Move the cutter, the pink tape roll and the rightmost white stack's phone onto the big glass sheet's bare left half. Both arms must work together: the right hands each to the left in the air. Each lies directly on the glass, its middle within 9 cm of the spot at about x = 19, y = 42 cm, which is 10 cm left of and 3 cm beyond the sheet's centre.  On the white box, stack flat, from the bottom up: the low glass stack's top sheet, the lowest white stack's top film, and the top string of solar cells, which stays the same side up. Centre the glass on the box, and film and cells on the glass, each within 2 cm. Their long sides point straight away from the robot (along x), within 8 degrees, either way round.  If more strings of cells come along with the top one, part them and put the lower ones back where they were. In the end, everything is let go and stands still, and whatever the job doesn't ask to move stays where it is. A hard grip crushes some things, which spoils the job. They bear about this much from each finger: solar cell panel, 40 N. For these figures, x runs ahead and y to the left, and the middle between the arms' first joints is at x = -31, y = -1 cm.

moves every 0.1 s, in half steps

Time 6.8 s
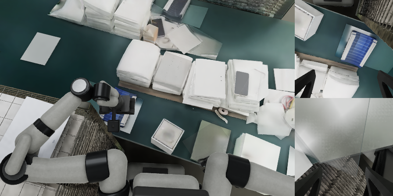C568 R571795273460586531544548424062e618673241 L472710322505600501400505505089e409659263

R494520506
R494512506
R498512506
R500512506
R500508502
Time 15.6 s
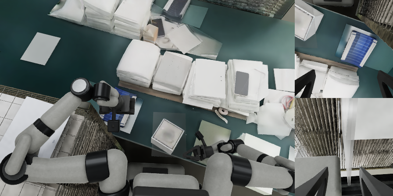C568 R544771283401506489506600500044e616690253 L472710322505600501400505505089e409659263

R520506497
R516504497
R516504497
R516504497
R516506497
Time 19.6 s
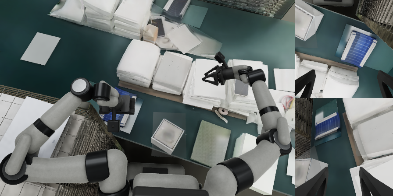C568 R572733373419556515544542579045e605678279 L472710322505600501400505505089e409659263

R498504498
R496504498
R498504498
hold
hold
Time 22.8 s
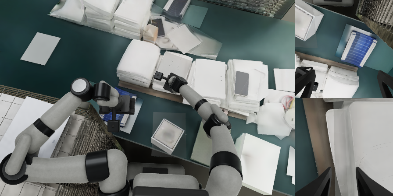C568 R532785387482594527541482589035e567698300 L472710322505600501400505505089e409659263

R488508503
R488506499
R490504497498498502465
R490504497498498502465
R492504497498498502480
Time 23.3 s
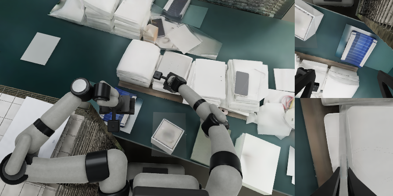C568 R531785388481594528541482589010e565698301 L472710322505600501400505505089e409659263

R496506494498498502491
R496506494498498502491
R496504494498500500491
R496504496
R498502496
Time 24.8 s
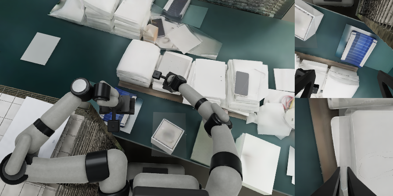C568 R529781386480595526540484590010e568696301 L472710322505600501400505505089e409659263

R507490508
R504494506
R502496502
hold
hold
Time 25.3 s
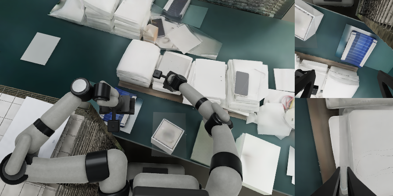C568 R530780387481595526541483590010e568695301 L472710322505600501400505505089e409659263

hold
hold
R496496500502498500491e502498500
R488482503506492500491e508490499
R478464504510486499491e514480499
R470446502516482499491e520466499
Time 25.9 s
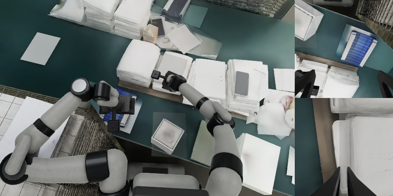C568 R528778386480594527536481591010e569694300 L472710322505600501400505505089e409659263

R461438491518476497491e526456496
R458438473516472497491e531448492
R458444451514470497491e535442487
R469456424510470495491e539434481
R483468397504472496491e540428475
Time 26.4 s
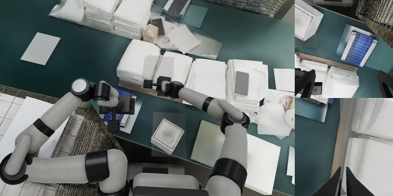C568 R517766373475592531512471595007e577681298 L472710322505600501400505505089e409659263

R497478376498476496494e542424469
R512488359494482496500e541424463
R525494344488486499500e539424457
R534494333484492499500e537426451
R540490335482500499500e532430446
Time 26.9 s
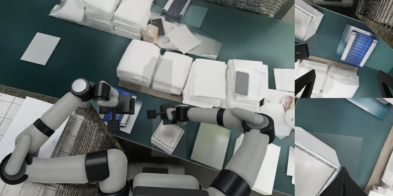C568 R521765328474595514495484599000e588661287 L472710322505600501400505505089e409659263

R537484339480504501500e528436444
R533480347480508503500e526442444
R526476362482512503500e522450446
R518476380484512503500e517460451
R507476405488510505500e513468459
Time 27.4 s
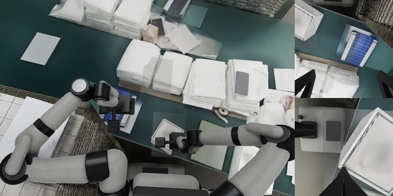C568 R529761289473596498503503600000e593649275 L472710322505600501400505505089e409659263

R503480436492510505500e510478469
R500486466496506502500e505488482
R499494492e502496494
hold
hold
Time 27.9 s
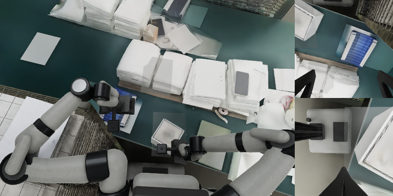C568 R529759282472596495506507600000e594646271 L472710322505600501400505505089e409659263

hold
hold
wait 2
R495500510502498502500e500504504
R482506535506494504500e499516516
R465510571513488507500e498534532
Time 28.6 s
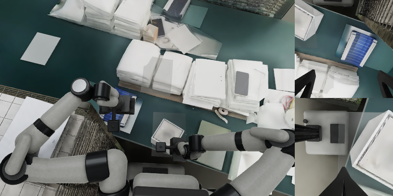C568 R528759285471596498505504600000e595647272 L472710322505600501400505505089e409659263

R451518602519482511500e497554546
R436522619521480513500e496572554
R424522638525484516500e494590559
R420520650527488516500e490604555
R429524655525494514500e487616549
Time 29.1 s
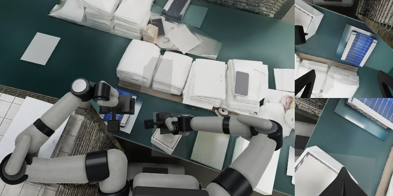C568 R512761321458589517492478597000e593665284 L472710322505600501400505505089e409659263

R445526658523502514500e483622539
R469536653519512513500e480624525
R496548637515518507500e477622514
R514558615508522505500e476614504
R530566588502524502500e476600496
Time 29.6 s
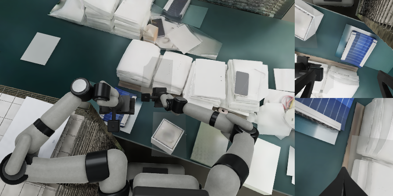C568 R507766363454579541505457590000e589693290 L472710322505600501400505505089e409659263

R541570563496522500500e479584491
R535560538494518500500e483562491
R521542517496510500500e489538493
R502520502e494518496
R496506498
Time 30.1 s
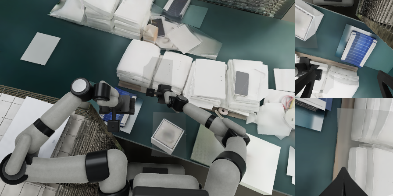C568 R515778373461580546517457589000e586706288 L472710322505600501400505505089e409659263

hold
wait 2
R494512502498500500535
R488524507498500500535
R488532505498500500527
R486528505498500502507
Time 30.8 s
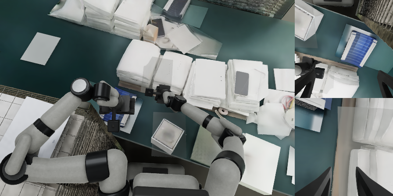C568 R514781374461580546517458589034e583708289 L472710322505600501400505505089e409659263

R487524509
R487524511
R488514505
R490510501
R492508505
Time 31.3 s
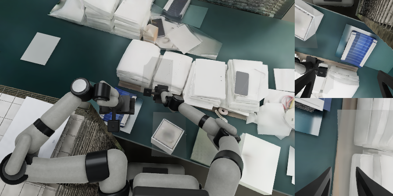C568 R511785376460580545517458589034e579711290 L472710322505600501400505505089e409659263

R496510504
R496508500
R498504500498500500466
R498502500500500500466
R500502500500500500480
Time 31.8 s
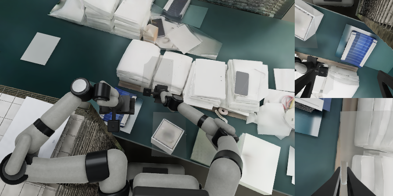C568 R511786377460580545517458589009e578712290 L472710322505600501400505505089e409659263

R500502500500500500492
R500502500500500500492
R500502500500500500492
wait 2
R498488500
R500476500
R502468500
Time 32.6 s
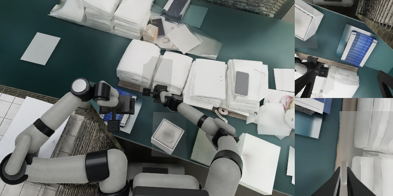C568 R510784376460580545518458589009e578711290 L472710322505600501400505505089e409659263

R504464502
R506470500
R504472496
R504472496
R504476498
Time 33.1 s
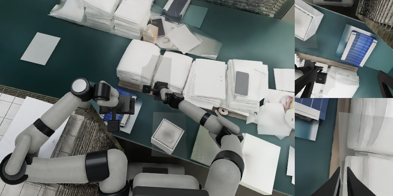C568 R510777377460579546518458589009e581708291 L472710322505600501400505505089e409659263

R504490498
R504498496
R504502494
R504502494
R502502494
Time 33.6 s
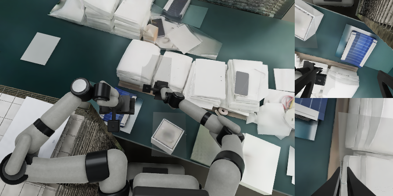C568 R510776377460579546518458589009e581707291 L472710322505600501400505505089e409659263

R502502494
hold
hold
hold
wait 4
R496494496500498500492e502494502
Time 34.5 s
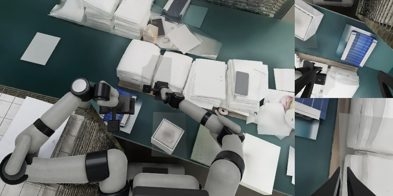C568 R510776376460580545517458589009e582706291 L472710322505600501400505505089e409659263

R481480483502492502492e506480504
R461460463504486502492e513460507
R450444439504480502492e519440507
R452438415502476502492e522420504
R470446390498478500492e526406500
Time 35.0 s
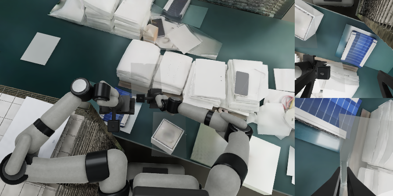C568 R500767357453581535502461592009e586693292 L472710322505600501400505505089e409659263

R495460366492482495492e527396490
R517470348485486493492e527390482
R543476339479494489492e524388472
R569486335475502486492e523392460
R579488338475510484492e519400455
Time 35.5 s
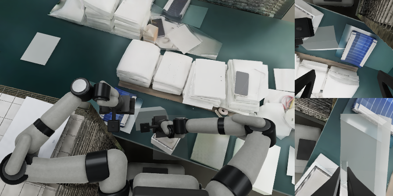C568 R506764317457589515492480598009e591669287 L472710322505600501400505505089e409659263

R582480356477516484492e514408449
R572476379481518485492e510420449
R559478400485518489492e509438453
R543480429489514493492e505454462
R523486462496510496492e502474476
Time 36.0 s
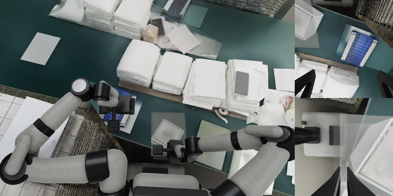C568 R524760283470595500504501600009e594651275 L472710322505600501400505505089e409659263

R506492496e499490492
R498496506
R496498506
R496498506
R496498506
R496498506
R498500504
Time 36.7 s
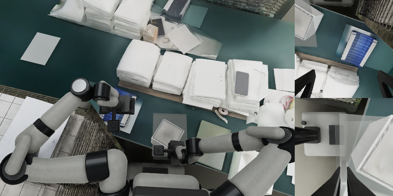C568 R525759283470595501506501600009e594650274 L472710322505600501400505505089e409659263

hold
hold
hold
R500510500
R500520500
R500526498
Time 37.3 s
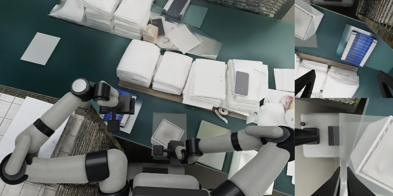C568 R525761283470595502507500600009e594652275 L472710322505600501400505505089e409659263

R500526498
R500524496e511536511
R500522496e515538507
R500518498
R502510502
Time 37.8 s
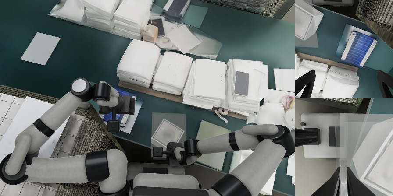C568 R524766282469595501506501600009e595658278 L472710322505600501400505505089e409659263

R502506504
R502504502e512516497
R502504504500500498532e512516495
R502502500498500498532
R500500496498500500526
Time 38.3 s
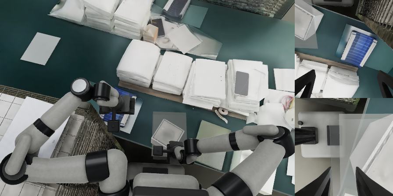C568 R525767284470595503507499600034e597660278 L472710322505600501400505505089e409659263

R500500498500500500506
hold
hold
hold
R502488498
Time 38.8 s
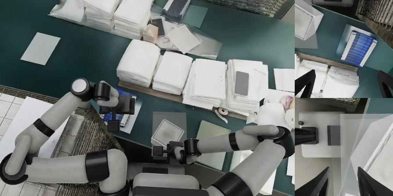C568 R525767283470595502507500600040e597660277 L472710322505600501400505505089e409659263

R502476496
R500470498
R502470500
R500476500
R502488502
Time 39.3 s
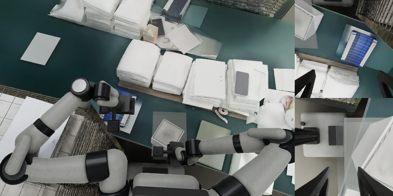C568 R525761282470595502507500600040e598656274 L472710322505600501400505505089e409659263

R502496502
hold
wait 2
R498500504e498498502
R491504515502494502500e497504508
R478508534507490508500e493512517
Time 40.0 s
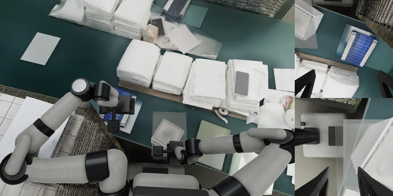C568 R523760284469595503505499600040e598656275 L472710322505600501400505505089e409659263

R465512549513484511500e490520525
R454516557515480513500e486530533
R440516562515476515500e483538537
R429516569517472519500e479544542
R417516570520468521500e475552544
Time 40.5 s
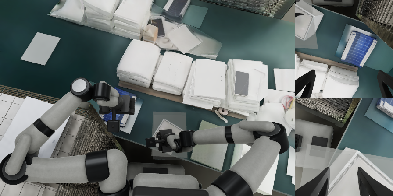C568 R512763299457590509489485598040e595662281 L472710322505600501400505505089e409659263

R411516570521464519500e471558544
R402512567521462519500e467562542
R398510563521460519500e463566541
R396510559523460516500e459570537
R398512557525460514500e456574533
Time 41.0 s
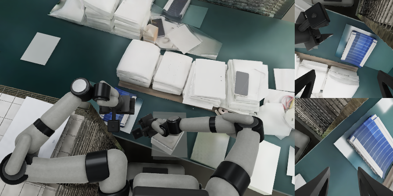C568 R487765320440579510459458581040e585679292 L472710322505600501400505505089e409659263

R401512551525462510500e452574529
R411516548523464506500e450574524
R417518544522466502500e447572518
R429526543522470498500e447570512
R438532536520474495500e446566508
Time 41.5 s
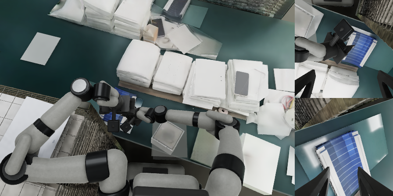C568 R469768334435576509441443557040e575694297 L472710322505600501400505505089e409659263

R448536536517478491500e446562504
R458540531515480489500e448558500
R468542526511484487500e450552498
R477548520509488483500e454544495
R485546515507490483500e455538493
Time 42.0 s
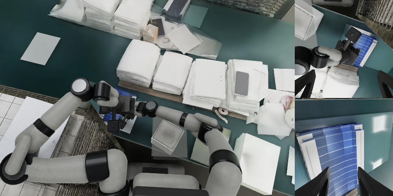C568 R462780344445583512426445538040e562708297 L472710322505600501400505505089e409659263

R489542509505490486500e461532493
R492538505501492488500e465528492
R496534500499494490500e472522494
R494526498499496492500e478516496
R494516496500496494500e486510497
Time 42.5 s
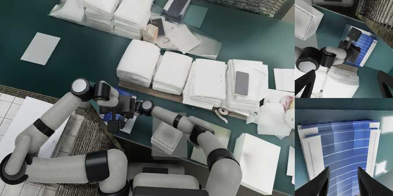C568 R461788347453588511419452533040e555713295 L472710322505600501400505505089e409659263

R494504496e494504498
R496500496
hold
hold
hold
hold
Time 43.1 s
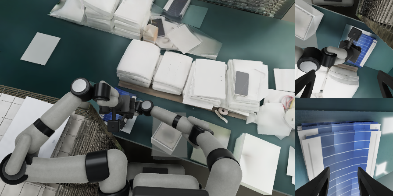C568 R461788346454588510418453533040e554714295 L472710322505600501400505505089e409659263

R500514500
R502526500
R502530500
R498526500
R494522502
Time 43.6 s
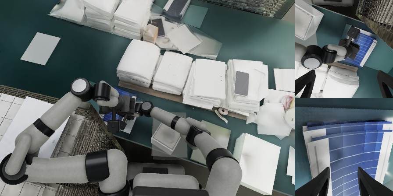C568 R462794346455589510417455533040e552715295 L472710322505600501400505505089e409659263

R494524500
R494520498
R494514498
R498510498
R502510496
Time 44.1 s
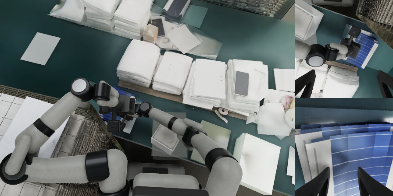C568 R460797347454588510418453532040e548716295 L472710322505600501400505505089e409659263

R504508498
R504508498
R504508498
R504508498
R501508488
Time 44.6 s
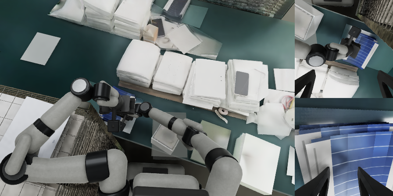C568 R460797347453588510418453532040e548716295 L472710322505600501400505505089e409659263

R496506478
R494506468
R494506468
R496506472
R496506470
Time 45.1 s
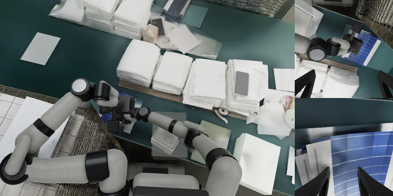C568 R458797342452587511419451532040e551718293 L472710322505600501400505505089e409659263

R494506468
R494506468
R496506470
R496506470
R501506480
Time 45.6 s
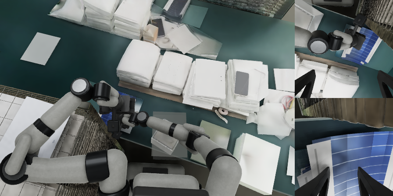C568 R455797335452587511419451532040e552720291 L472710322505600501400505505089e409659263

R503506488
R508494493
R510482493
R514476495
R508472501
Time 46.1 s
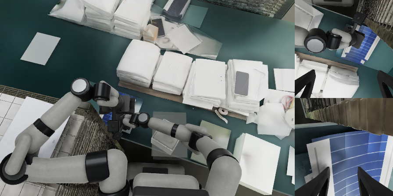C568 R457795333453588510418453533040e555720291 L472710322505600501400505505089e409659263

R508478495
R511488485
R515494481
R515494485
R511492489
